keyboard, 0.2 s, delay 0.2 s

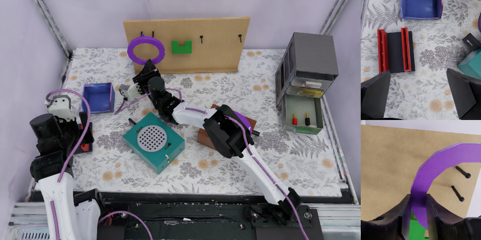R -138 807 711, -47 4 88, -9 -100 0, 20. L -349 767 406, -11 54 83, 99 0 13, 80. Camera 972, -1 87 50, 100 2 0

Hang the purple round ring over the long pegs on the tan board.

R> a2 r2 w20 x20
